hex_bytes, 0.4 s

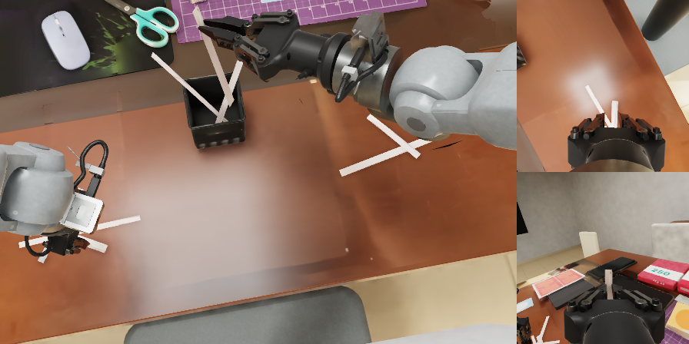R -66 759 433, -87 27 41, 46 14 88, 12. L -258 994 211, 3 100 3, -29 4 -96, 27. Camera 1061, 0 95 30, 100 0 0

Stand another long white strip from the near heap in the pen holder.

8277CA8927FB8367F8FFF7F682585E7C77E5833B13
